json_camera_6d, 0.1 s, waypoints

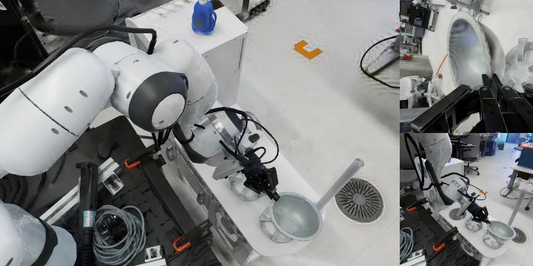R 227 194 1018, 60 80 1, -50 36 79, 7. Camera 1113, 0 -52 -86
{"arm": {"position": [0.227, 0.194, 1.018], "rotation": [-0.630, 0.478, -0.612, -0.498, 0.356, 0.791], "gripper": 0.007}}

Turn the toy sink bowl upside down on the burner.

{"arm": {"position": [0.245, 0.204, 0.980], "rotation": [-0.463, 0.393, -0.795, -0.640, 0.472, 0.606], "gripper": 0.000}}
